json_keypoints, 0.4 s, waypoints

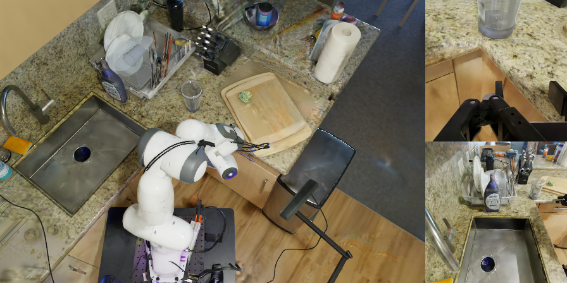R 518 -178 41, 84 23 -49, 32 -94 11, 57. Camera -275 -184 1482, 45 0 -89, 0 -100 1
{"arm": {"points": [416.5, -205.9, 99.7, 505.1, -141.9, 37.2, 530.1, -214.0, 45.8]}}

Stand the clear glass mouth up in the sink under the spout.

{"arm": {"points": [503.6, -175.8, 95.1, 585.1, -78.1, 61.1, 630.9, -176.5, 61.4]}}
